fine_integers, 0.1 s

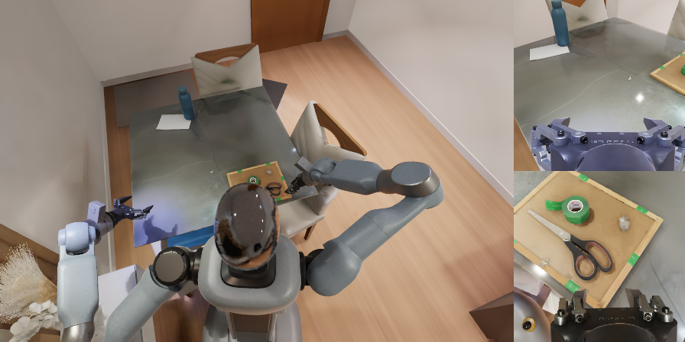R 463 -153 67, 24 36 -90, 83 -56 0, 56. L 298 459 202, 75 -28 -60, -36 -93 -2, 103. Camera -192 -31 1198, 55 3 -83, 4 -100 0
46329,-15291,6742,-25372,-13533,-5815,5578,29757,45946,20220,26412,-4968,13199,10320

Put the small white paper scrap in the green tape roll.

45429,-15709,6511,-25315,-13565,-5799,5594,29757,45946,20220,26412,-4968,13199,10320
